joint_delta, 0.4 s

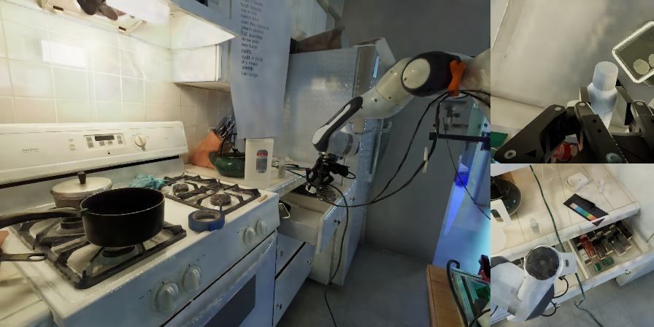R joints -35 36 -3 -100 20 152 8, 591 -437 -14, 31 -6 -95, 84 49 24, 32. Camera 262 658 328, 54 -81 -21, -83 -56 5

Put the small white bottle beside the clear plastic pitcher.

R458408544489497354340469
